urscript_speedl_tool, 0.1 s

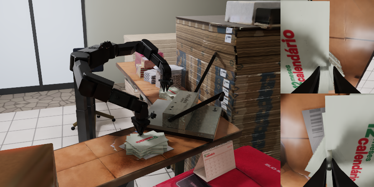R 1 746 1383, -1 100 0, 58 1 -82, 9. L 203 731 2081, 1 100 1, -93 1 -36, 24. Camera 807, 0 34 94, 100 0 0

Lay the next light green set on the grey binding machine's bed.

speedl(in_tool([-0.002, 0.045, -0.195, 0.01, -0.02, 0.00]), a=5) # right
rq_move(255) # right
speedl(in_tool([0.005, 0.010, -0.159, -0.01, 0.00, -0.03]), a=5) # left
rq_move(192) # left
